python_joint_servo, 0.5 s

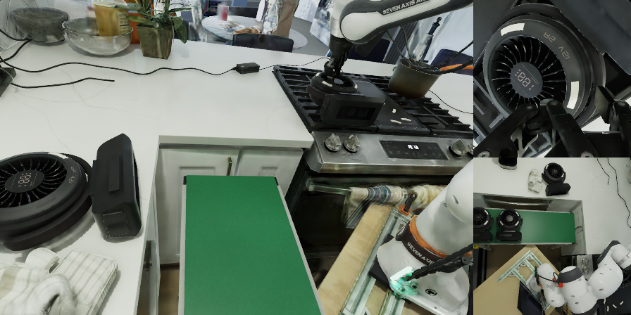R joints -13 -9 -9 -126 -28 123 -10, 469 -275 185, -1 -41 -91, -4 91 -41, 40. Camera 180 637 486, 44 -64 -63, -74 -66 15
arm.servo_j([-0.219, -0.164, -0.163, -2.195, -0.492, 2.152, -0.179])
arm.gripper.move(0.040)

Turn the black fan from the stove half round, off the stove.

arm.servo_j([-0.188, -0.288, -0.322, -2.227, -0.232, 2.042, -1.000])
arm.gripper.move(0.089)
